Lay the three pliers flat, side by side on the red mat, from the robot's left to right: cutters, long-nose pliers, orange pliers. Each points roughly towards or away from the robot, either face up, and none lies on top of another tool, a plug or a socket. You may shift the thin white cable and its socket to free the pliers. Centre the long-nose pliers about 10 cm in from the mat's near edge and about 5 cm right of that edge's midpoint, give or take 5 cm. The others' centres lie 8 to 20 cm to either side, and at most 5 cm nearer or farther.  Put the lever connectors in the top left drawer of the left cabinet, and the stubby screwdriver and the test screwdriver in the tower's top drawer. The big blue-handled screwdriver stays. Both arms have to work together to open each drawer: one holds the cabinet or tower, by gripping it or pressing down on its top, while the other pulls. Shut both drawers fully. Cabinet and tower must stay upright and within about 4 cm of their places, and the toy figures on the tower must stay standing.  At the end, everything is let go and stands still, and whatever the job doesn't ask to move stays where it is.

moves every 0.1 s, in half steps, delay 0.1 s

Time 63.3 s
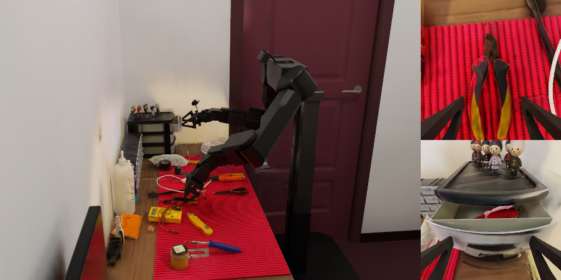C520 R461675795403524491491501600094e585671800 L474712640450587501500499600071e534628591

R454510496 L494514495
R468512497 L496508500
R474514498 L496504502
R486514497 L496500504
R490514497 L496500504
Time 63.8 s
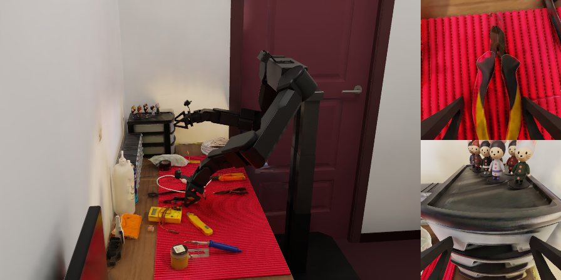C520 R451675794403523491491501600094e575672799 L474714638451587500500500600071e535629591

R498514500 L496500504
R498514498 L496500504
R498512498 L496500504
R498512498 L496500504
R498512498 L497500506
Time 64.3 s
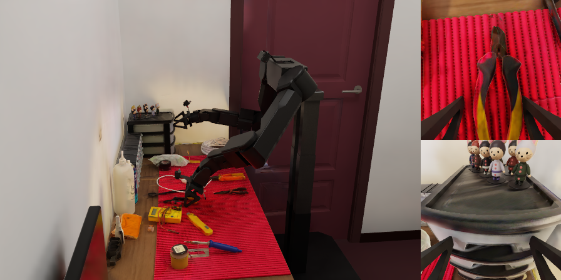C520 R450675794403522491491501600094e574672799 L474714638451587500500500600071e535629591

R498512498
R500512498
R500512498
R500512498
R500512498
R500512498
R500512498
R500512498
R500512498 L500500500500498500460
R500512498 L500500500500500500460
